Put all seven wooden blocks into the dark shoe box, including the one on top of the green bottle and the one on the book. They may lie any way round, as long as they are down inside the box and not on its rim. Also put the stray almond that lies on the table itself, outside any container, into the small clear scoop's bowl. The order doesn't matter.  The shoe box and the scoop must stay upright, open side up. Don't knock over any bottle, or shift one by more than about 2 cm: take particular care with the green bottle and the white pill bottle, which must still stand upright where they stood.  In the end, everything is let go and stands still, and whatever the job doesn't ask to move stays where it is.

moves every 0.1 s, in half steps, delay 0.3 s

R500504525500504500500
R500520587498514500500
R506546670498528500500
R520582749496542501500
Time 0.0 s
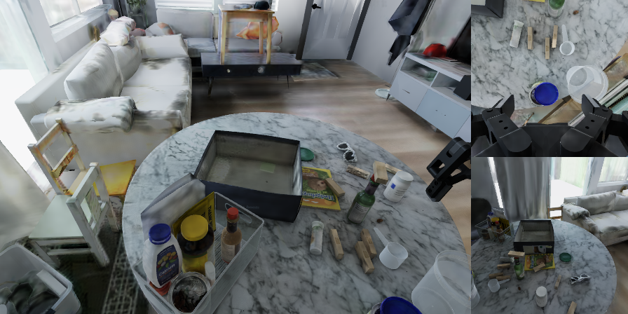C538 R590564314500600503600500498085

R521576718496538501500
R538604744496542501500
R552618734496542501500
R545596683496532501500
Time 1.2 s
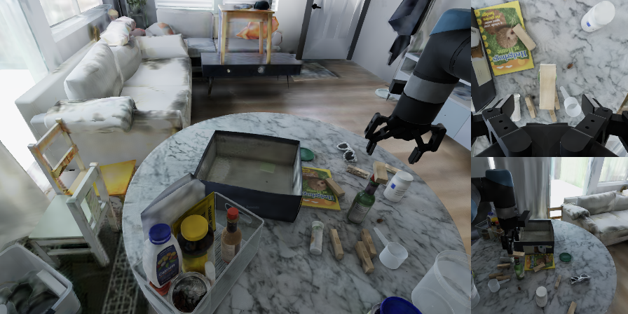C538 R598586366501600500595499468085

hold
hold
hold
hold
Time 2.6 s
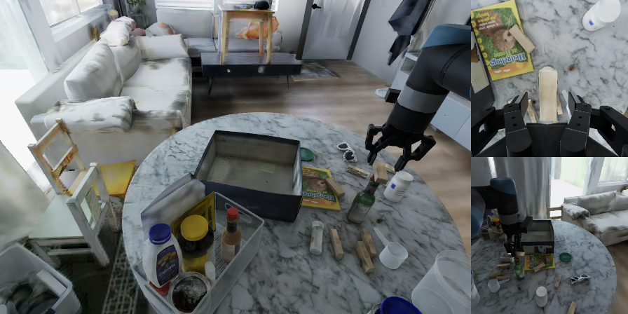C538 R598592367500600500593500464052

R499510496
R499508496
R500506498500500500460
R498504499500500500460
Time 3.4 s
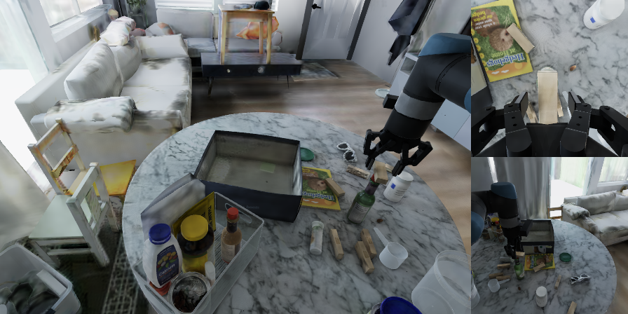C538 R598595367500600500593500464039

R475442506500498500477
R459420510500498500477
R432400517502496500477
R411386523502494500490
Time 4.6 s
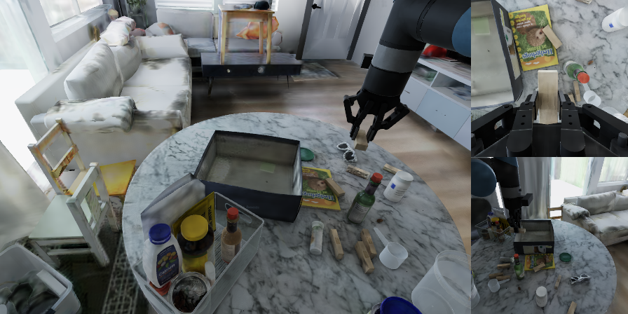C538 R576571372500600500595500468023

R473476507
R485484504
R492490502
R496492501
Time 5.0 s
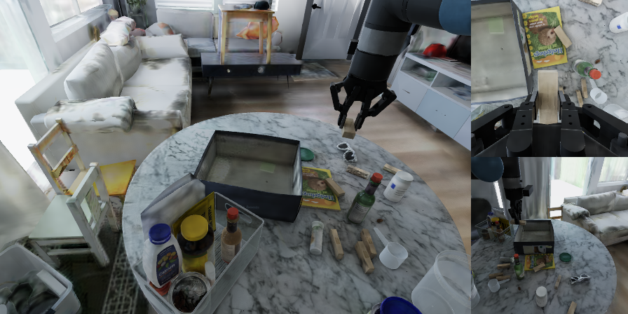C538 R569566373500600500595500469023

R499494502
R499494502
hold
hold
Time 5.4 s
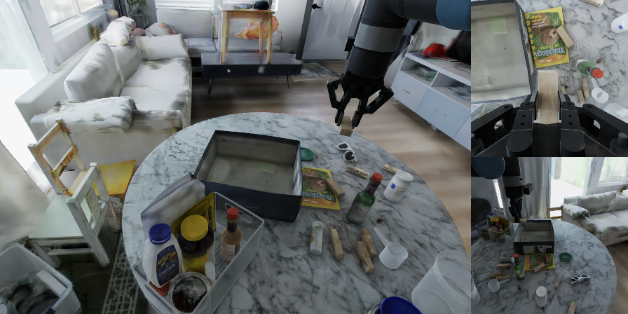C538 R568565374500600500595500469023

hold
hold
hold
hold
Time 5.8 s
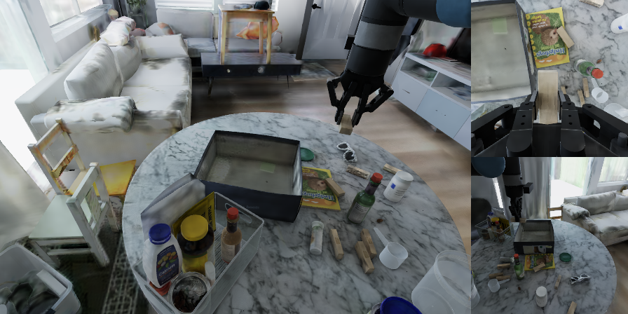C538 R568565374500600500595500469023

R489520507500498500490
R462568528500496500490
R420640551500492500490
R375720567500488500490
R390696555500490500490
R366748549500488500490
R400690530500492500490
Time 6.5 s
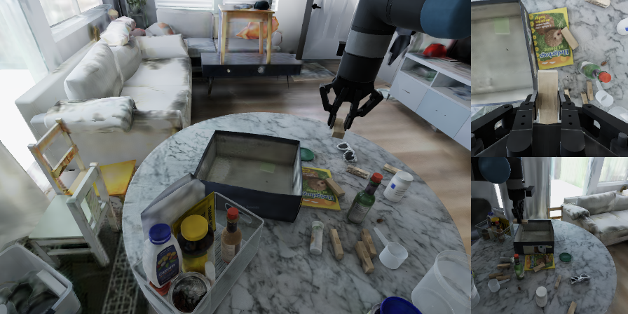C538 R562574378500600500596500471023

R381734520500490500490
R412680510500492500490
R400716497500490500490
R403720486500490500490
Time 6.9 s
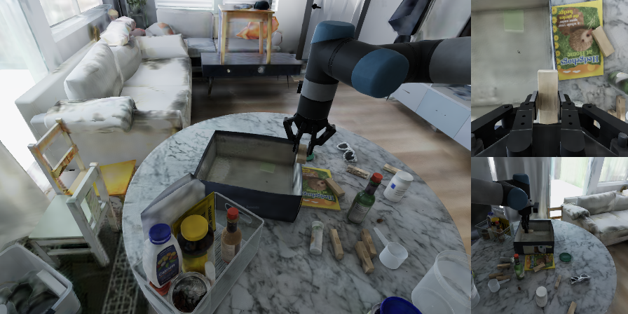C538 R548601384500600500597500476023

R416698480500492500490
R439648480
R463594485
R481552490
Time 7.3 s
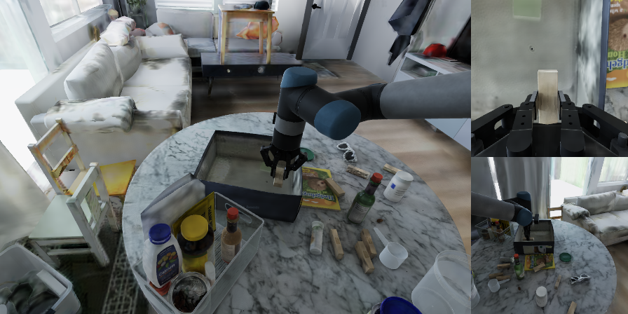C538 R536625384500600500598500479023

R492526494
R497512497
hold
R502496500
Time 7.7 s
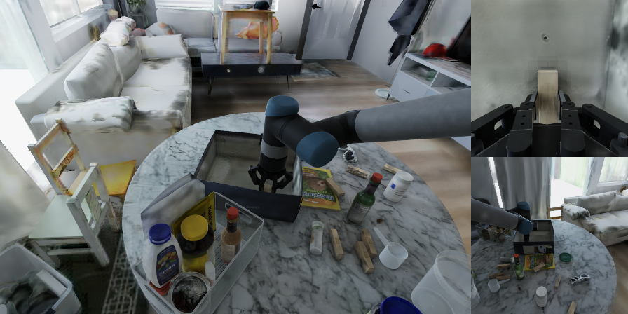C538 R531637382500600500598500481023

R504492501
R502490501
R502490501
R503490503
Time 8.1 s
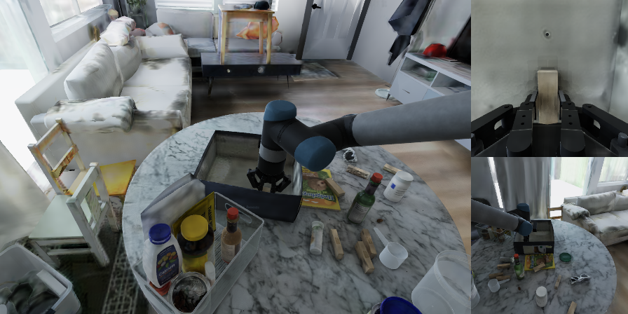C538 R531638382500600500598500481023

R503492503
R501492504
R501494504
R499498502
hold
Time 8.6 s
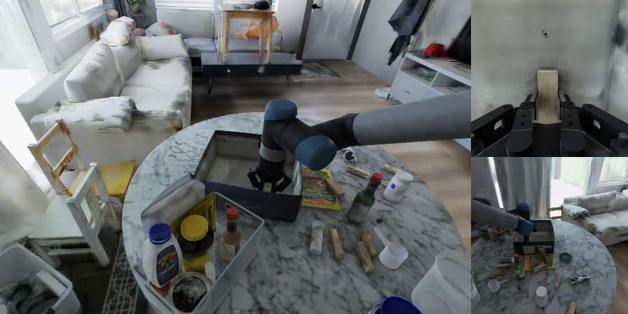C538 R531638382500600500598500481023

hold
hold
R498500500500500500515
R500500500500500500515
R500480500500500500515
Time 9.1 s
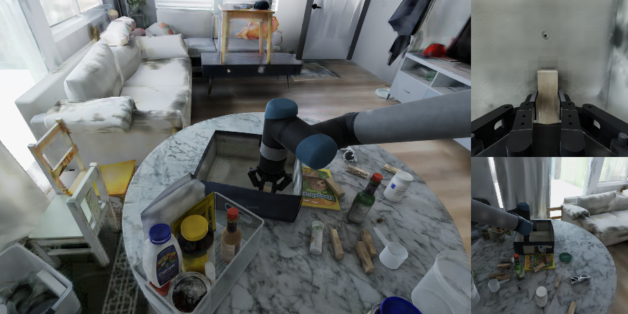C538 R531637382500600500598500481023

R502462500500500500515
R506430500500498500512
R511402501500494500500
R526374504500488500500
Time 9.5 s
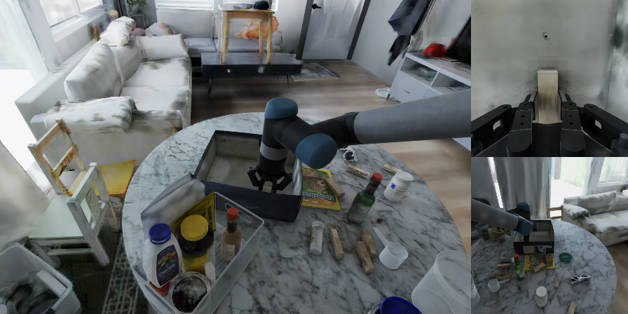C538 R531636382500600500598500481038

R537354507500482500500
R556344510500478500513
R569342513500476500513
R584350516500474500513
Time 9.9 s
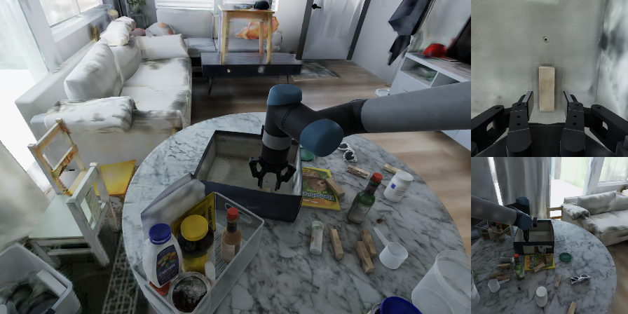C538 R533624383500600500599500484038

R595358517500474500513
R600376518500476500500
R600392518500478500500
R588414515500482500500
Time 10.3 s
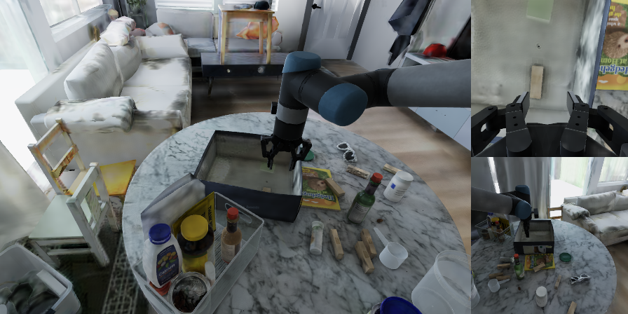C538 R541606385500600500600500494051

R578432513500486500500
R560450509500490500500
R545464507500492500500
R530478505
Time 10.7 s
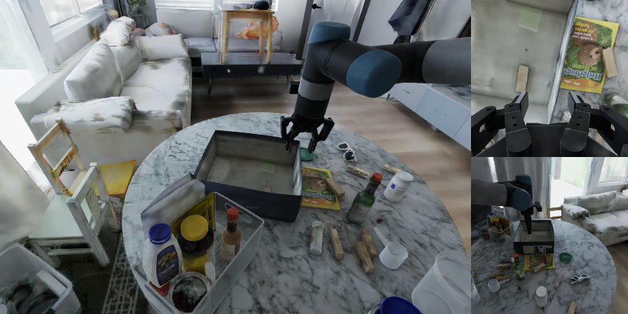C538 R552594387500600500600500503051

R517486502
R510492499
R506496499
R504498499
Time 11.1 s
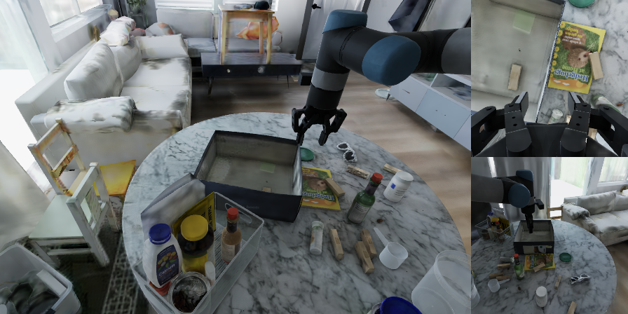C538 R557590388500600500600500506051

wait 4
R514520507498498500500
R550568524500490500500
R597632541500480500500
R647694551500470498500
R630672541500474498500
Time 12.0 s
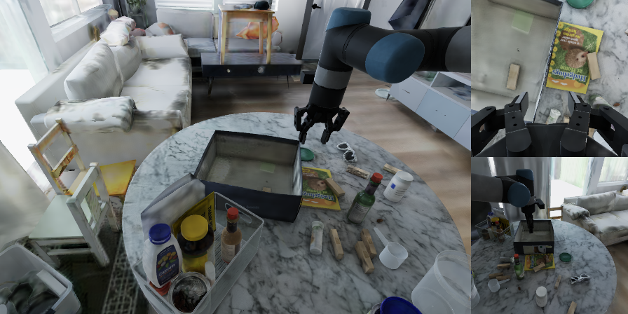C538 R559590388500600500600500507051

R652692531498470499500
R652684515498470499500
R633660505500474498500
R599620499500480500500
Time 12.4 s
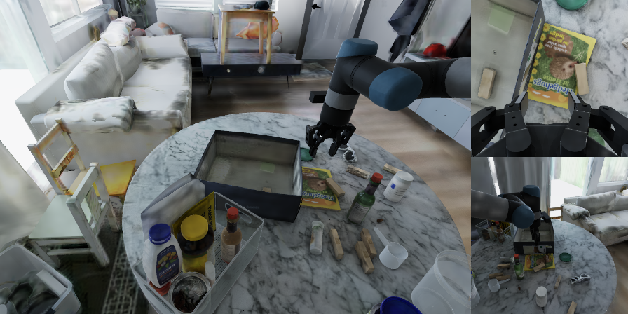C538 R574609394500600500598500518051

R563578496500488500500
R534546497500494500500
R518528497
R508518498
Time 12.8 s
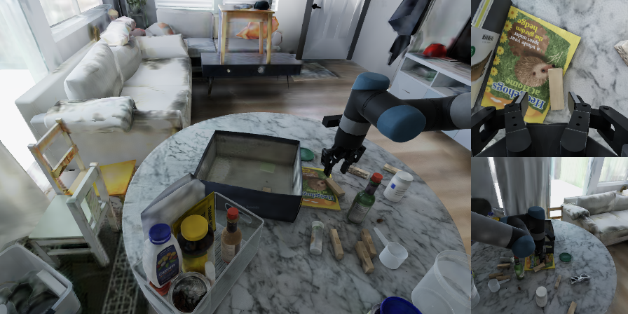C538 R589626395500600500596500528051

R503514497
R501510498
R500506498
hold
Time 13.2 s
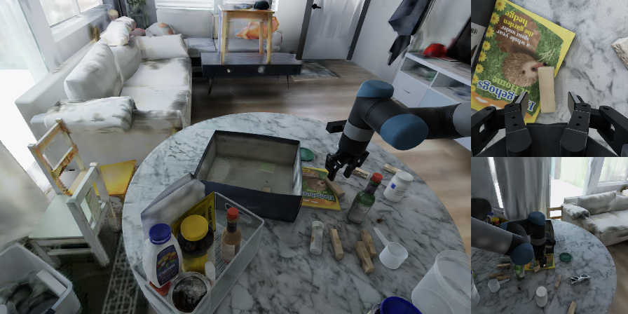C538 R591628395500600501596500529051

hold
hold
hold
hold
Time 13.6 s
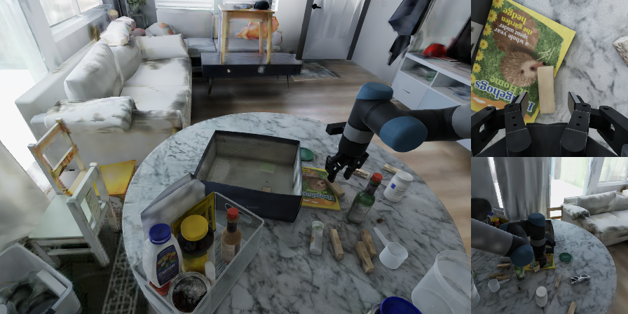C538 R591629394500600500596500529051

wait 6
R499510502500498500500
R498522500500496500500
R498534500500494500500
R498544499500492500500
R500548498500492500500
R499544496500494498500
R499538496
R501530496
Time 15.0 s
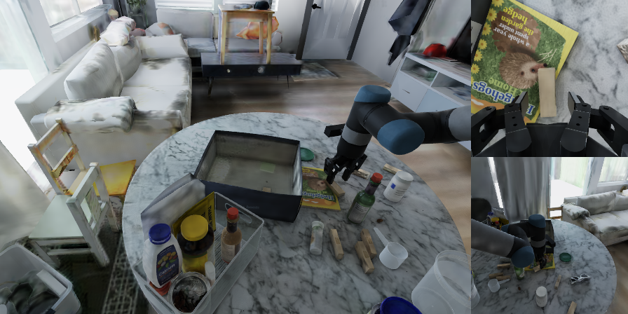C538 R590632395500600500595500531051

R501522496
R503516497
R503512497
R503510497498498500460
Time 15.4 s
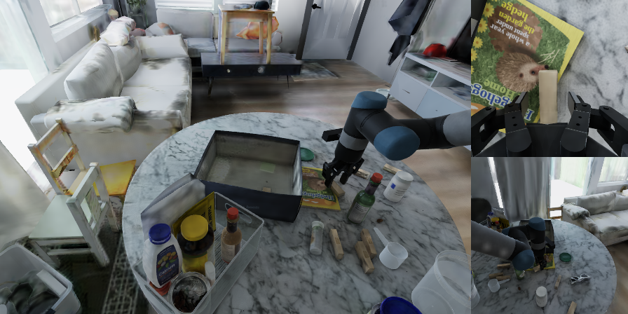C538 R590636395500600501595500532051

R503510497498498500460
R501508498498498500460
R501504498
R498486499500500500462
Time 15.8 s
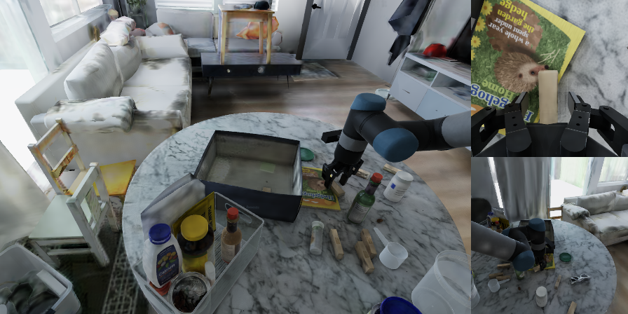C538 R590637395500600500594500533051

R494466500500502500476
R478438495500504500477
R464412495500506500477
R440384493502512500490
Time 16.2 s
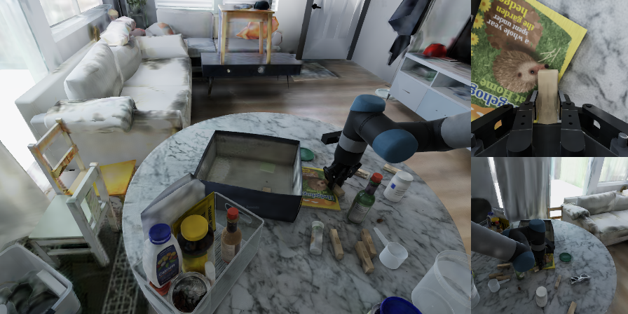C538 R590637394500600499594500533023

R423366491502516501490
R408354486502522501490
R425382490502518501490
R418380488502520501490
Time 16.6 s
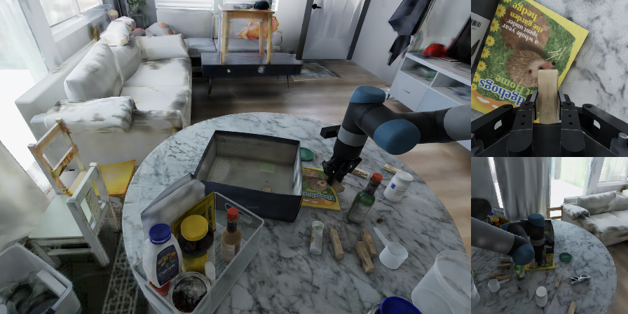C538 R586628393500600499595500531023

R412380487502520501490
R403372486502522501490
R403374484502522501490
R405380485502522501490
